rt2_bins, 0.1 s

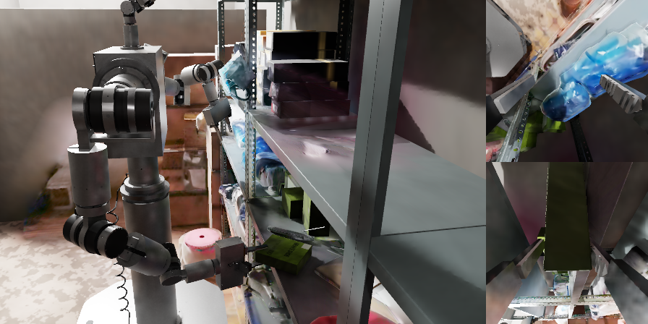R 370 -260 21, 96 28 -1, -1 -1 -100, 48. L 325 448 210, 31 1 -95, 61 77 21, 78. Camera 165 -1271 702, 13 93 -34, 99 -14 0

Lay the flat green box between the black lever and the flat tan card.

0 122 127 128 128 128 128 35 128 128 128 128 128 128 1
